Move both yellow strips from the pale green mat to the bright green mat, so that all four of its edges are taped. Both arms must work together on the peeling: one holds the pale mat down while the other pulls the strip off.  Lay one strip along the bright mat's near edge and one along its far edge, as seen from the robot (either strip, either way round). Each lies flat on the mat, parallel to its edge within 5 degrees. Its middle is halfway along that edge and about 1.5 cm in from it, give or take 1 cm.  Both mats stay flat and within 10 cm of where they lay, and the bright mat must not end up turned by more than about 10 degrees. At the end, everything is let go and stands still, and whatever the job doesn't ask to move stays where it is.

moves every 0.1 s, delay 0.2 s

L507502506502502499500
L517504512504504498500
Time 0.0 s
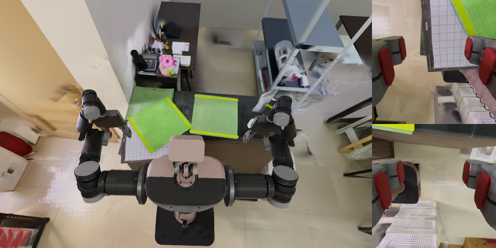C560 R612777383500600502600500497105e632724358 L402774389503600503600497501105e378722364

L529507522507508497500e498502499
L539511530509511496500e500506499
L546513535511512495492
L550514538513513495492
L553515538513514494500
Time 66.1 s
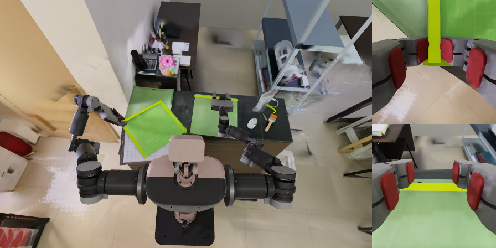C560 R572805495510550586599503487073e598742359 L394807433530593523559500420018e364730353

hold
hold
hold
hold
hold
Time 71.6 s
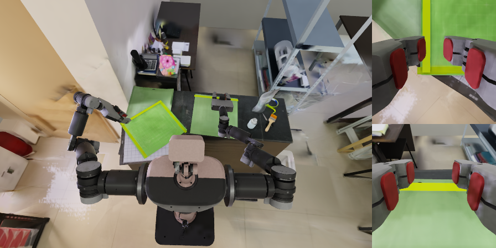C560 R572805495510550586599503487074e598742359 L405794432532591526561502420036e365730354

L566494494504499497500
L566498493504500497500
L567502492503500496496
L566505492503499496492
L566507491503500496500
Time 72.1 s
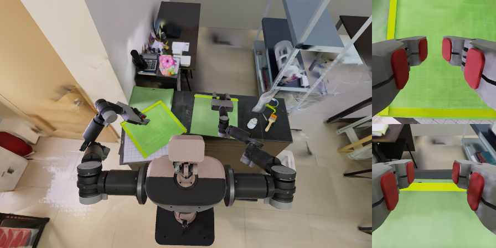C560 R572805495510550586599503487073e598742359 L439792428537587532563503422027e377740356

L567507491503500496500
L567506491503499496496
L566505493504499496500
L564506493503499497500
L563505493503499497500
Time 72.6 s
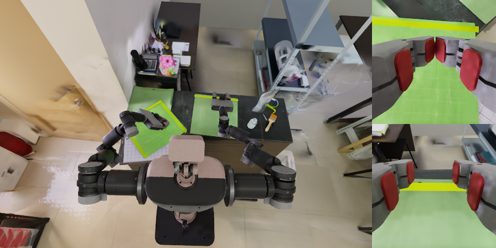C560 R572805495510550586599503487073e598742359 L475795424542582539565503424015e395750356

L552508493503500497500
L542510493502500497500
L535512494501500498496e532514482
L530514496501500499500e532515478
L531516494501499498500
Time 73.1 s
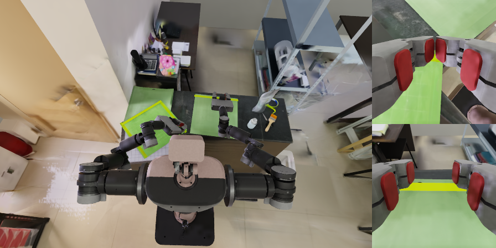C560 R572805495510550586599503487073e598742359 L503799421546577544566503425013e413755353

L529517495501499498500
L523514496
L518510497501500499500e518506485
L510509498e514508483
L503509498
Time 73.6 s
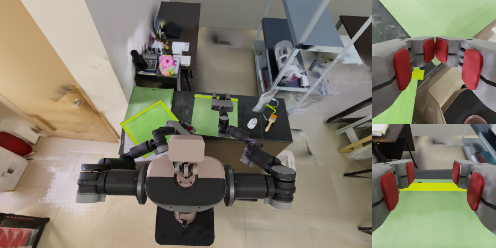C560 R572805495510550586599503487073e598742359 L518806419548575546567503426011e423760345

L500506499
L499504500
L500503500e506502494
L500503500e507502493
L500502499
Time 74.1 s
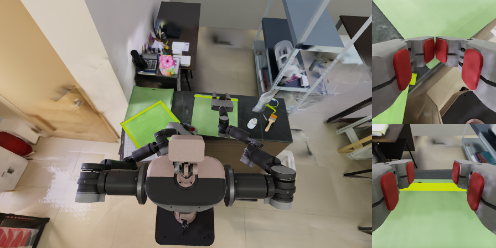C560 R572805495510550586599503487073e598742359 L520809418549574546567502426011e426762341

hold
hold
hold
hold
hold
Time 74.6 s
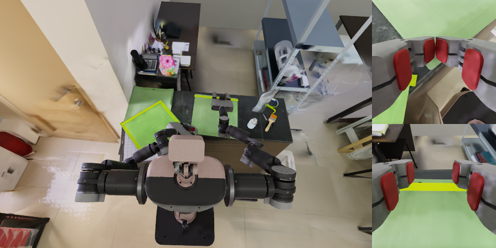C560 R572805495510550586599503487073e598742359 L520809419549573547567502426011e428763339

hold
hold
hold
hold
hold
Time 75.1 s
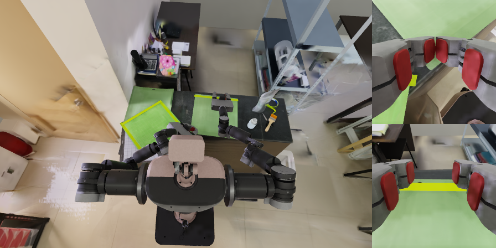C560 R572805495510550586599503487073e598742359 L520809419549573547567502426011e428763339

hold
hold
hold
hold
hold
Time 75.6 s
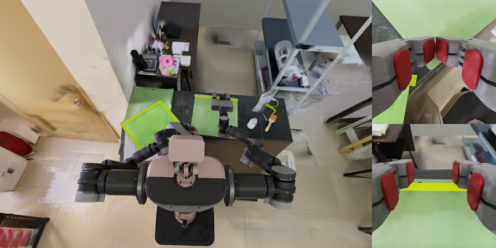C560 R572805495510550586599503487073e598742359 L520809419549573547567502426011e428763339

hold
hold
hold
hold
hold
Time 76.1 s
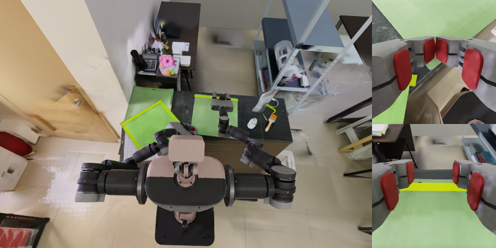C560 R572805495510550586599503487073e598742359 L520809419549573547567502426011e428763339

hold
hold
hold
hold
hold
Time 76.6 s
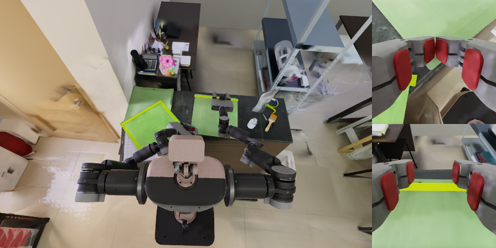C560 R572805495510550586599503487073e598742359 L520809419549573547567502426011e428763339

hold
hold
hold
hold
hold
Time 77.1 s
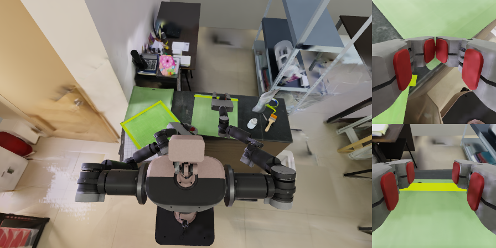C560 R572805495510550586599503487073e598742359 L520809419549573547567502426011e428763339

hold
hold
hold
hold
hold
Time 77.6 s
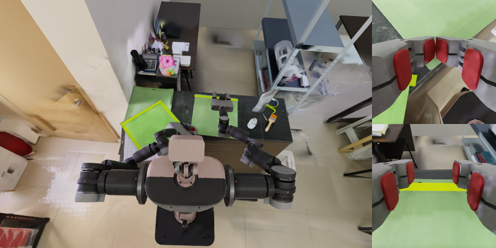C560 R572805495510550586599503487073e598742359 L520809419549573547567502426011e428763339

hold
hold
hold
hold
hold
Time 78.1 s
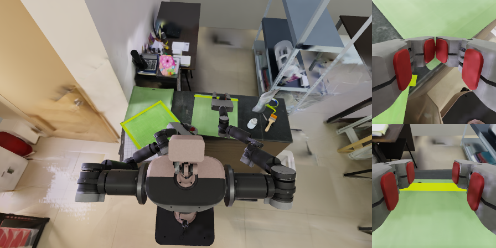C560 R572805495510550586599503487073e598742359 L520809419549573547567502426011e428763339

hold
hold
hold
hold
hold
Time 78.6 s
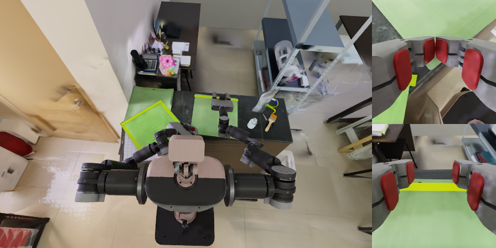C560 R572805495510550586599503487073e598742359 L520809419549573547567502426011e428763339

hold
hold
hold
hold
hold
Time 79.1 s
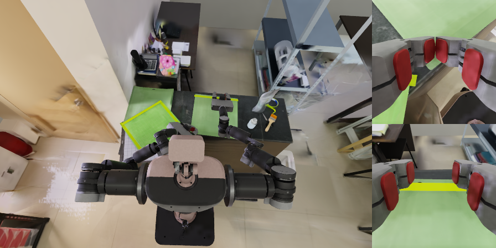C560 R572805495510550586599503487073e598742359 L520809419549573547567502426011e428763339

hold
hold
hold
hold
hold
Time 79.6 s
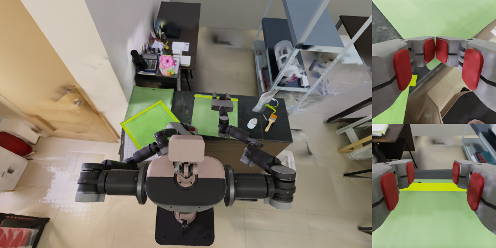C560 R572805495510550586599503487074e598742359 L520809419549573547567502426011e428763339

hold
hold
hold
hold
hold
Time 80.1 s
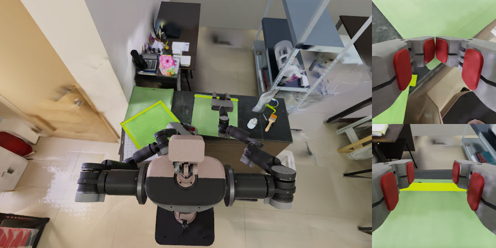C560 R572805495510550586599503487074e598742359 L520809419549573547567502426011e428763339

R501501500
R501503500
R500503500
R500502500e490506495
R500502500500501500500e489507494
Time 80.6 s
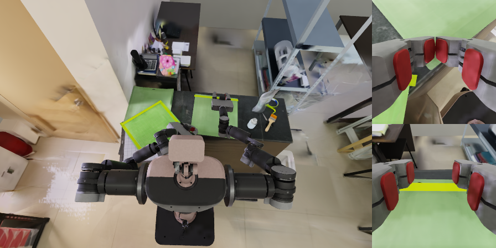C560 R573805495510550586599503487074e598742359 L520809419549573547567502426011e428763339

R499504499
R500503500
R500502500
R500502500
hold
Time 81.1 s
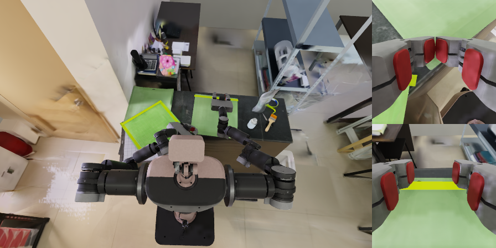C560 R573806495511550586599503486074e595744357 L520809419549573547567502426011e428763339

R500502500
Re496503497
R500502500e496503497
R500503500
R500503500
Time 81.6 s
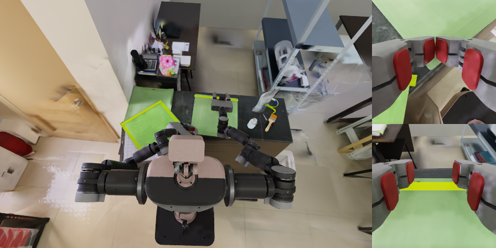C560 R573806496511550586599503486074e594744357 L520809419549573547567502426011e428763339

R500502500
R500502500
R500500500
hold
hold
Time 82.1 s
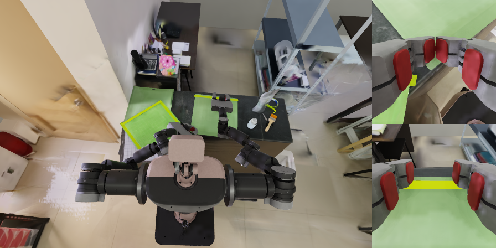C560 R573807496511550586599503486074e593744357 L520809419549573547567502426011e428763339

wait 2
R500502500498500500500
R500504500496499499500
R500502497
R499501493
R498502489499500500500
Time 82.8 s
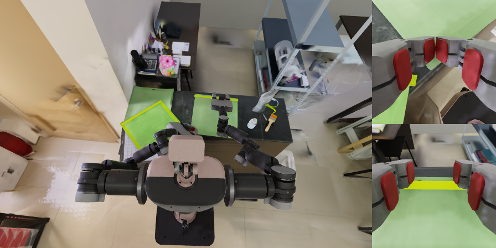C560 R572807496510552585599503486074e593743357 L520809419549573547567502426011e428763339

R499502487
R498501487498500500500
R499502486
R498501486498499500500
R499503486
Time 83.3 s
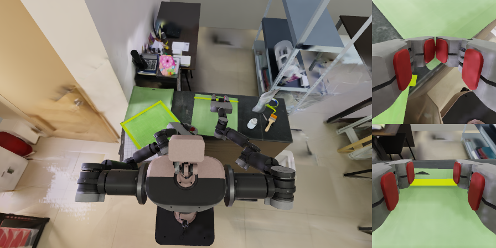C560 R571807490510554584599503486074e595748354 L520809418549573547567502426011e428763339

R498502487498500500500
R498501486
R498501485498500500500
R498502484
R498502485
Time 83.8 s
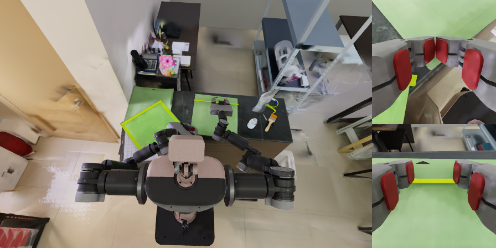C560 R570807483510557582599503486074e597753350 L520809418549573547567502426011e428763339

R498501486498500500500
R499502486
R498501486498500501500
R498502485
R499501486
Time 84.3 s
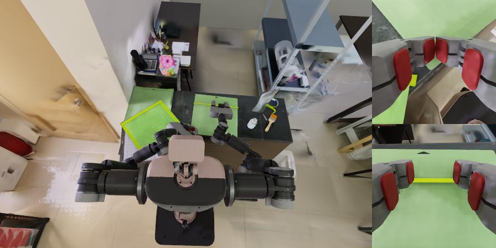C560 R569807475510559580599503486074e598757347 L520809418549573547567502426011e428763339

R499502486498500500500
R498502486e494507491
R498501486498500500500e493508490
R498503485
R498502486498500500500
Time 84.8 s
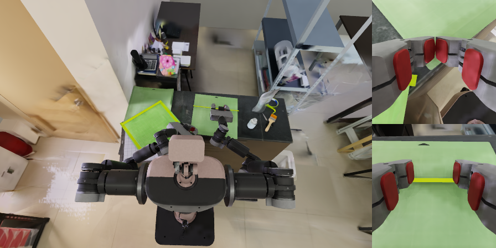C560 R568807468510561579599503485074e597760343 L520809418549573547567502426011e428763339

R499502486
R500500500500500500500
R500500500
R501499495
R501497497
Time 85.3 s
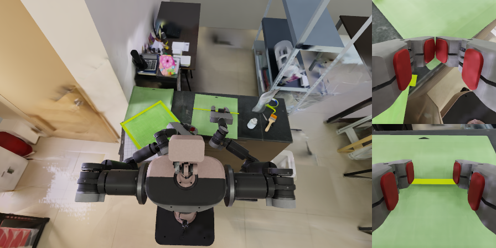C560 R568807463510562578599502485074e596762341 L520809418549573547567502426011e428763339

R500498504
R500500505
hold
hold
hold
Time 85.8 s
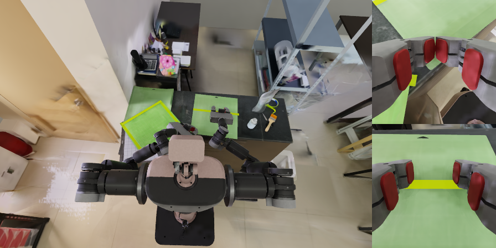C560 R568807463511562578599502485074e596762341 L520809418549573547567502426011e428763339

R495496502498500500500
R489493504496500501500
R486497505496500501500
R486502506496499500500
R493502503
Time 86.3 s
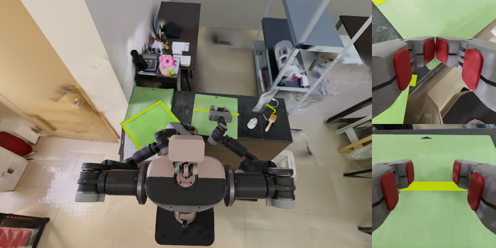C560 R565806464510565575599502485074e594759344 L520809418549573547567502426011e428763339

hold
hold
hold
hold
hold
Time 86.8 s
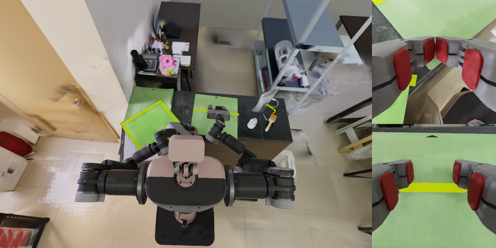C560 R563807465509568573599502486075e591756347 L520809418549573547567502426011e428763339

R502502499
R505504499
R504504499
R502504499
R500503496
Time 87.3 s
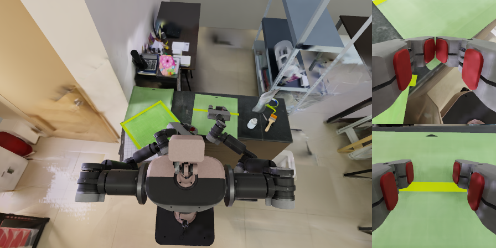C560 R563807465509567573599502486074e591757346 L520809418549573547567502426011e428763339

R499502493
R499501489
R498501487499500501500
R497501486
R498501486498501500500
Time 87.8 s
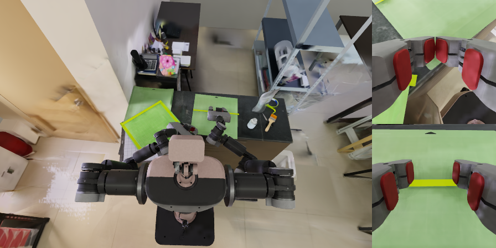C560 R563807462509567573599502486074e592759344 L520809418549573547567502426011e428763339

R498501486
R498500487
R498502486
R498502486499500500500
R498502486498500500500
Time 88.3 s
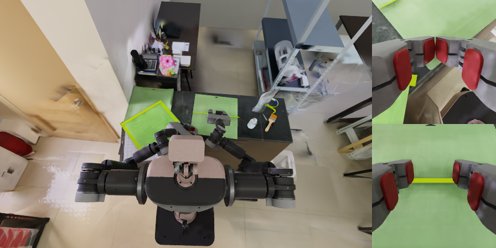C560 R562807455509568572599502485074e591761341 L520809418549573547567502426011e428763339

R497501486
R498501486499500500500
R498501486
R497501486498500500500e492505489
R498502485e491505489
